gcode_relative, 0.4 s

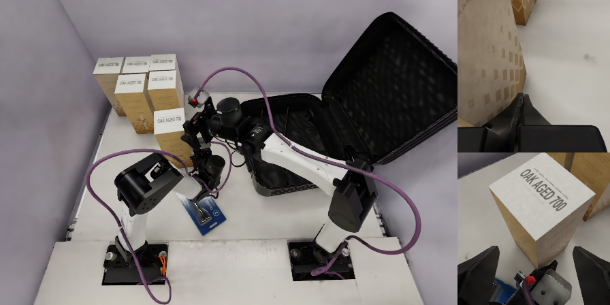R 333 116 276, 47 83 -29, 87 -50 -2, 78. L 379 125 58, 92 37 -15, 36 -93 -8, 0. Camera -108 10 852, 52 -2 -85, -1 -100 1

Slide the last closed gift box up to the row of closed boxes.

T1 G91 G1 X-26.3 Y-49.9 Z9.7 A0.1 B-0.3 C0.0 S94.2
T2 G91 G1 X4.4 Y12.3 Z2.0 A-0.4 B-0.2 C-0.7 S0.0
